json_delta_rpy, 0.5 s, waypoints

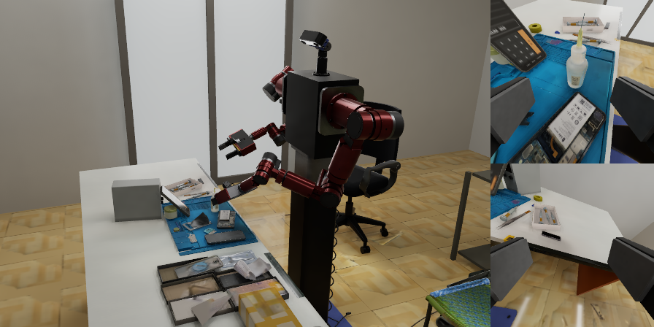R 287 -433 121, 92 1 -39, 12 -95 27, 78. L 448 34 83, 31 -76 -57, -92 -38 1, 78. Camera 953 1673 862, -33 -88 -34, -94 35 0

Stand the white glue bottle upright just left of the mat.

{"left": {"position": {"x": -1.9, "y": -12.6, "z": 3.1}, "rotation": {"roll": -1.4, "pitch": -1.7, "yaw": -0.5}, "grip": 0.95}}
